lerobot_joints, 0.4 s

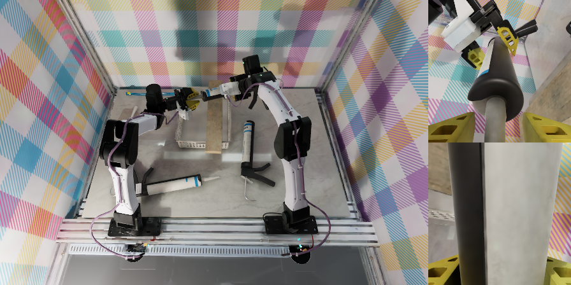R joints 17 128 125 -47 -14 -90, 548 -99 200, 53 41 -75, 73 23 64, 49. L joints -11 119 76 38 60 82, 491 63 215, 32 -94 -6, -24 -2 -97, 36. Camera -189 -9 980, 51 0 -86, -1 -100 -1
{"right_j1.pos": 17.2, "right_j2.pos": 127.8, "right_j3.pos": 124.7, "right_j4.pos": -46.7, "right_j5.pos": -13.8, "right_j6.pos": -90.4, "right_grip.pos": 49, "left_j1.pos": -11.1, "left_j2.pos": 119.1, "left_j3.pos": 75.5, "left_j4.pos": 37.9, "left_j5.pos": 60.0, "left_j6.pos": 82.2, "left_grip.pos": 36}

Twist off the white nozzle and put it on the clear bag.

{"right_j1.pos": 17.1, "right_j2.pos": 127.7, "right_j3.pos": 124.6, "right_j4.pos": -46.7, "right_j5.pos": -13.8, "right_j6.pos": -90.3, "right_grip.pos": 6, "left_j1.pos": -11.8, "left_j2.pos": 119.2, "left_j3.pos": 75.5, "left_j4.pos": 39.3, "left_j5.pos": 58.2, "left_j6.pos": 80.9, "left_grip.pos": 36}
